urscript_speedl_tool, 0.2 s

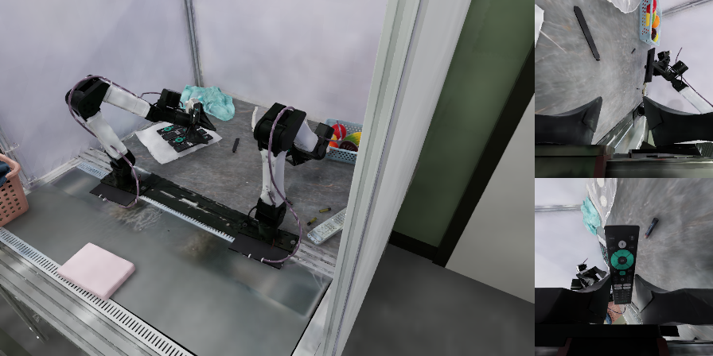R 75 803 1138, -36 48 80, 26 87 -41, 44. L -239 776 1221, 88 44 18, 47 -84 -26, 85. Camera 902, 0 64 77, 100 0 0

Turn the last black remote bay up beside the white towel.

speedl(in_tool([-0.055, -0.041, 0.054, 0.33, 0.03, 0.22]), a=5) # right
rq_move(255) # right
speedl(in_tool([-0.081, 0.058, 0.049, -0.24, 0.03, -0.35]), a=5) # left
rq_move(9) # left
